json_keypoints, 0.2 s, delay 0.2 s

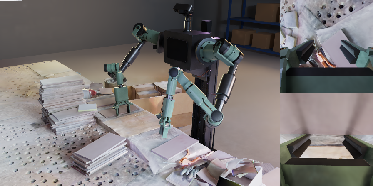R 348 -170 54, 0 18 -98, -100 2 0, 75. L 447 388 165, 29 13 -95, -44 -86 -26, 63. Camera 1331 1474 908, -53 -78 -34, -83 56 0
{"right": {"points": [347.6, -191.4, 172.1, 395.8, -170.4, 54.2, 300.4, -168.9, 54.0]}, "left": {"points": [411.4, 372.3, 279.0, 428.6, 352.8, 154.8, 464.8, 423.9, 176.1]}}

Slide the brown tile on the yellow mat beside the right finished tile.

{"right": {"points": [351.3, -238.0, 172.1, 400.7, -219.4, 54.4, 306.0, -212.5, 54.0]}, "left": {"points": [413.8, 314.3, 260.0, 455.1, 309.4, 142.2, 501.1, 348.4, 177.4]}}
